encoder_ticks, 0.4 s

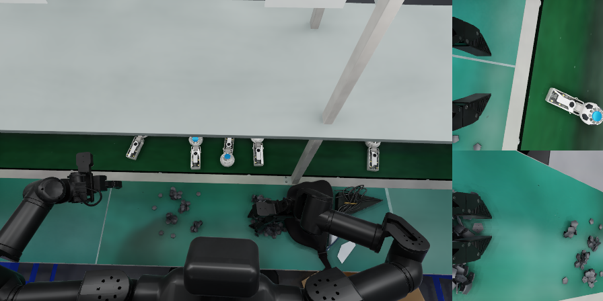R joints -60 -69 90 -130 -28 33 40, 286 -111 24, -9 48 -87, 99 17 -1, 30. L joints -80 97 -86 -107 126 55 39, 377 474 103, 25 5 -97, 17 -98 0, 66. Camera 38 -19 1224, 42 2 -91, 5 -100 0
1367,1261,3077,569,1733,2426,2502,30,1138,3147,1068,832,3485,2677,2496,66

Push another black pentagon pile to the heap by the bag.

1342,1404,2988,480,1536,2699,2335,20,1138,3147,1068,832,3485,2677,2496,66
